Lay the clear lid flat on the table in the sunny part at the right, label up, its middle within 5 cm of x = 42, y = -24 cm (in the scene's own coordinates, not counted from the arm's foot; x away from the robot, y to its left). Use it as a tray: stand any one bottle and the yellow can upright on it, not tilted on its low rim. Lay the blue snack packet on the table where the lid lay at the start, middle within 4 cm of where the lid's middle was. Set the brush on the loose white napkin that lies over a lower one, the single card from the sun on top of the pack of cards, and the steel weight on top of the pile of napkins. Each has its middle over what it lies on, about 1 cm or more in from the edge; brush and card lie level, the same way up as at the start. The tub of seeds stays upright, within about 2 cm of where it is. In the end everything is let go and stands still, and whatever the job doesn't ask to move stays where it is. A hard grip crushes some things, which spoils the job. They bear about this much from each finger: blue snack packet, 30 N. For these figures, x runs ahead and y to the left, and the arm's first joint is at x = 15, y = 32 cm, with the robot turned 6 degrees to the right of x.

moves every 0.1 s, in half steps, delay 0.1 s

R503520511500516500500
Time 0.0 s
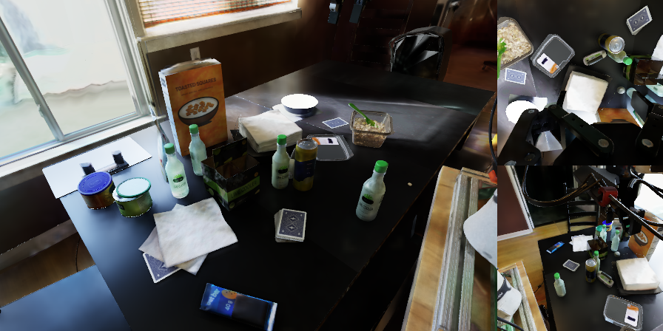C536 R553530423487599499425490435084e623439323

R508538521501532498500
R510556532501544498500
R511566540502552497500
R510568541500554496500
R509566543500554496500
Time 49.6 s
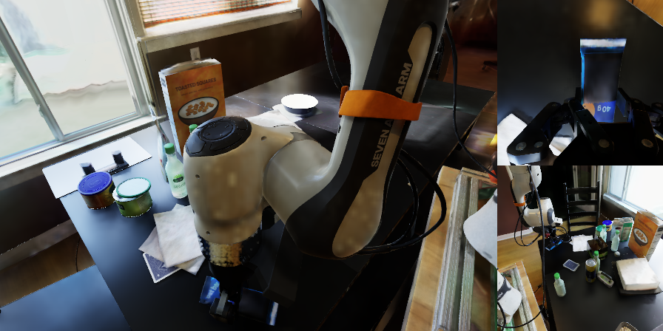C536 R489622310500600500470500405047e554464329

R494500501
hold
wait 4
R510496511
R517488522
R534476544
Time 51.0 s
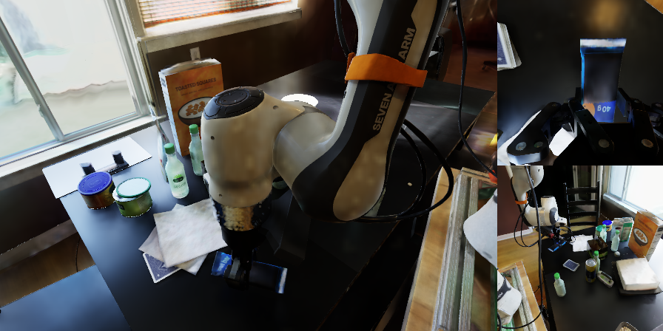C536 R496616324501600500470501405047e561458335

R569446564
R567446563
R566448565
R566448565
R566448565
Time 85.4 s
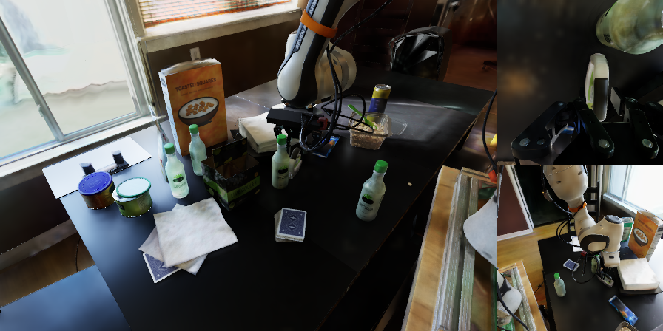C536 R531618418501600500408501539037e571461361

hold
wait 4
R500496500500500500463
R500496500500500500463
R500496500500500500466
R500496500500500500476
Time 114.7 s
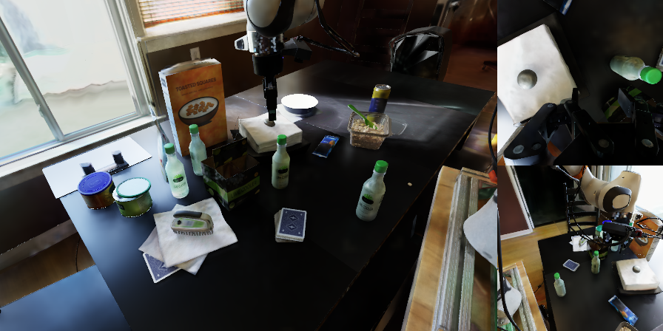C536 R513584420510599497494497400055e580452356

R519484451503532480500
R520486456503530480500
R518488457503528480500
R515488469503522483500
R512490472502518485500
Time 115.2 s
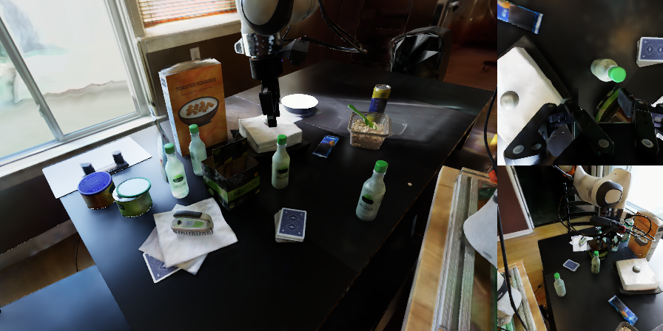C536 R514583408517598492475497403055e580451352

R513490475502518485500
R512490477503518488500
R511490479503516488500
R511490479502514489500
R510488480500514488500
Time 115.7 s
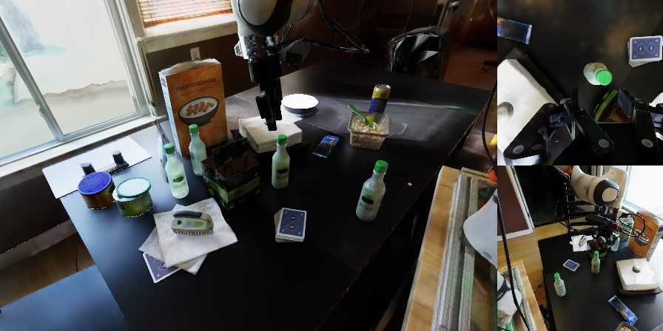C536 R514583404520598491468498405055e580450350

R508488479500514488500
R507490481500514488500
R505490484501512491500
R505490489500508493500
R504490493501508494500
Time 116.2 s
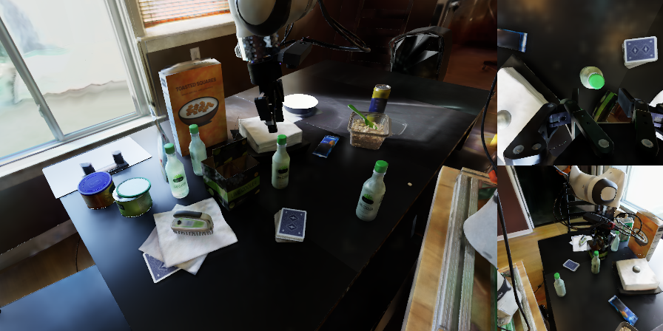C536 R515583402522597490463498407055e580450350

R506490494501506494500
R506490494501506494500
R506492494501506494500
R505492496501504494500
R503494499
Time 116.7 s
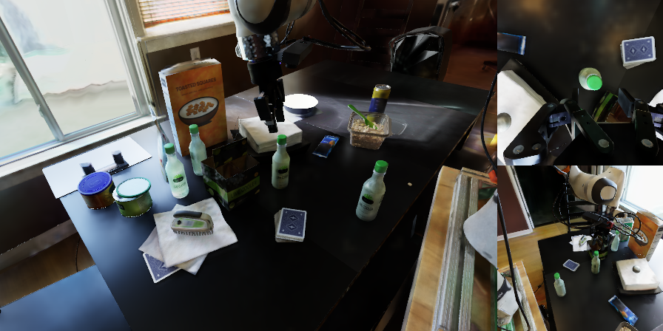C536 R515582400523597489461499408055e580450349

R502496504
R502498508
R501500510
R501500510
R497502508
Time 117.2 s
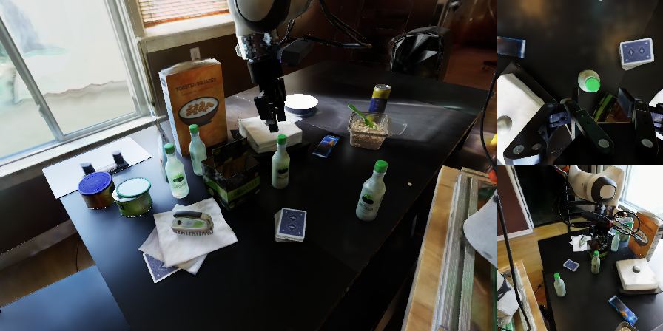C536 R516581400524597489460499408055e581449349

R497502505
R498504503
R499504502
R499504502
R497504501
R501526498500500500495
R505540496500500500495
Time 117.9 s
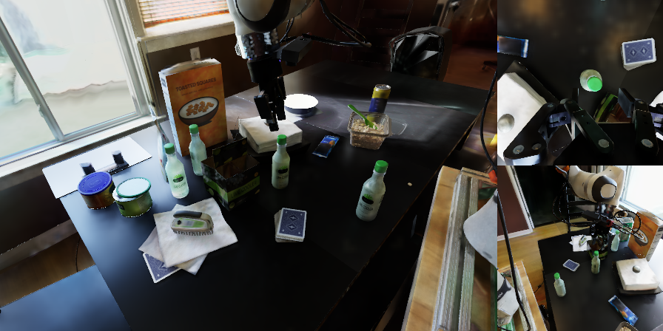C536 R516581401524596490461500408055e580450349

R508550495500500500495
R504542498
R503540499
R503534499
R503530499503500507500
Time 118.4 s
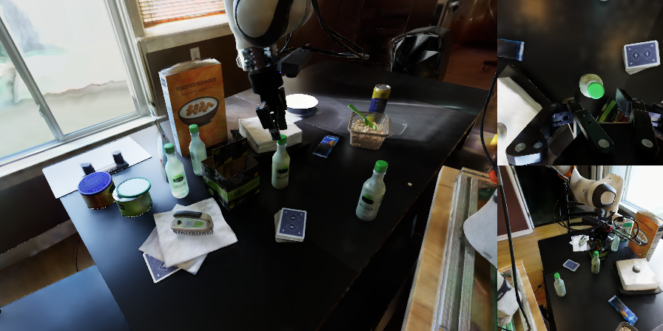C536 R517588400527596488461500408050e577452351

R504528498503500507500
R506526499503500507500
R506526499
R506526499
R504522498
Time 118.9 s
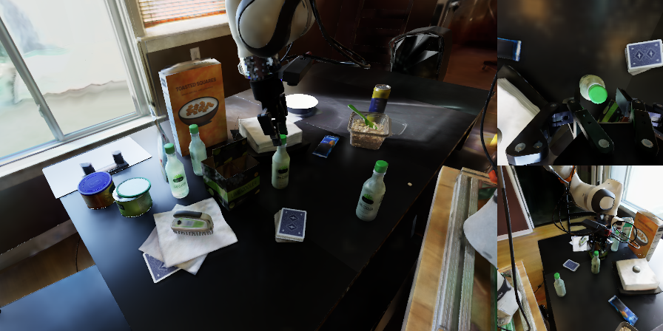C536 R518592399526596489461500408050e576453352

R503518499
R503512499
R502508501
R500506500
R500506500
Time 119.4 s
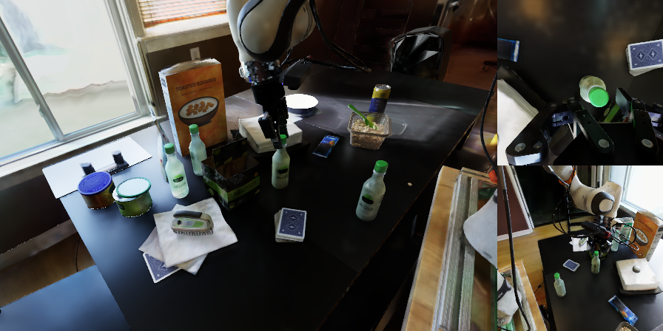C536 R518593399526596489461500408050e576453352

R500506500
R503504499
hold
R503498499
R503494499
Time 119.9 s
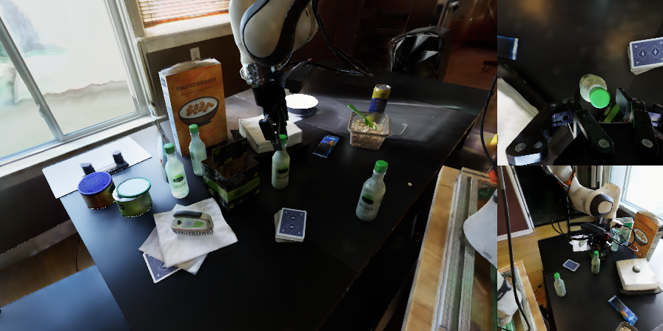C536 R518595399524596490461500408050e576453352

R501492498
R501492498
R501494498
hold
hold
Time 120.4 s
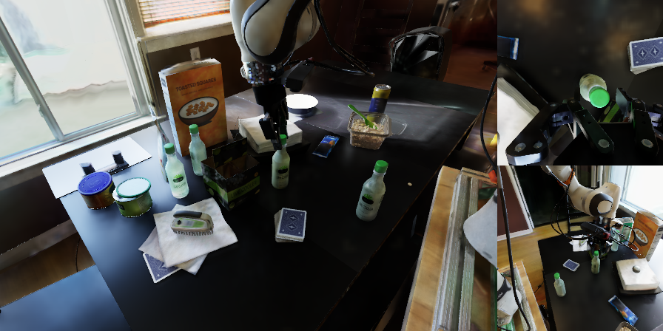C536 R518594399524597490461500408050e576453352

hold
R500502500498500499460
R500502500498500499460
R500502500498500499460
R500502500498500499463
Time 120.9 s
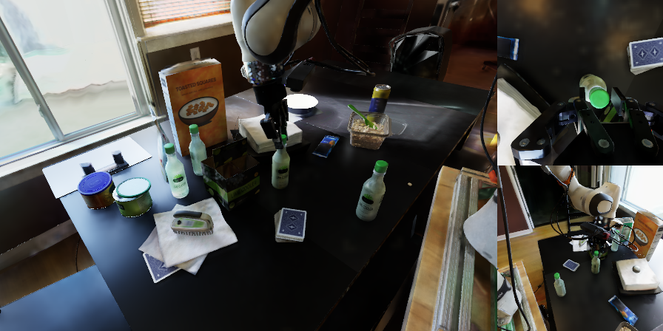C536 R518594399524597490461500408028e577453352

R500502500498500499472
R498502499498500499476
R498502499498500499475
R497486501498500499476
R496470500
R497444508
R497418517500496500490
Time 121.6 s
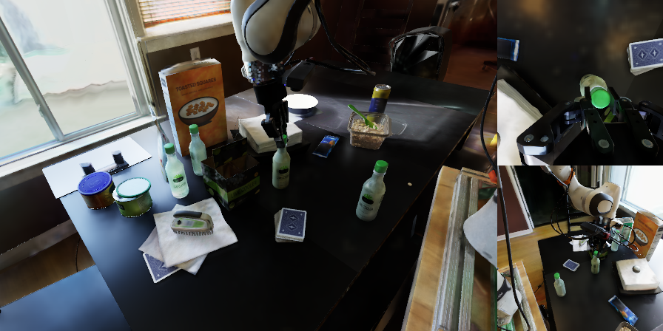C536 R519593399524596490461500408024e577452352

R513406532
R532406543500494500490
R555422551500492500490
R571438556500492500490
R581454555500492500490
